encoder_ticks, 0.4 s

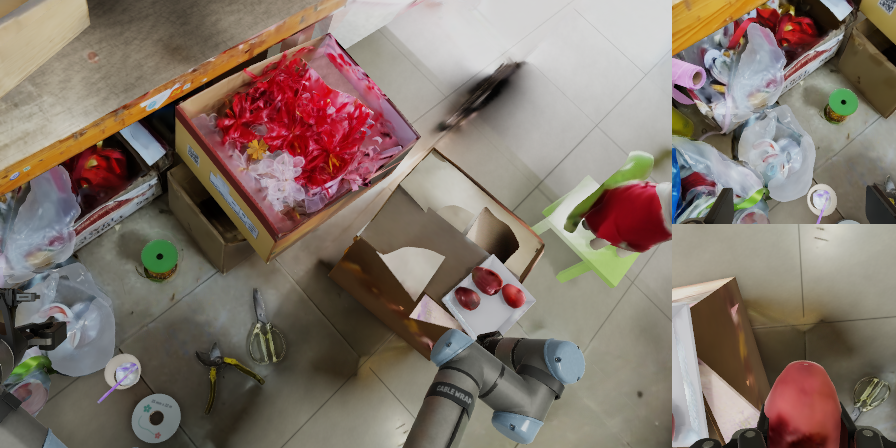R joints -131 -86 -109 -72 105 105, 307 -574 428, 22 15 -97, -56 83 0, 44. L joints -45 -52 -111 -85 70 40, 371 276 603, 48 0 -88, 1 -100 0, 87. Camera 157 17 1525, 38 -27 -89, -9 -96 25
557,1074,810,1233,3237,3245,44,1538,1455,780,1081,2848,2508,87

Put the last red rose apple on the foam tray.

528,952,1035,1119,3240,3203,4,1538,1455,780,1081,2848,2508,87
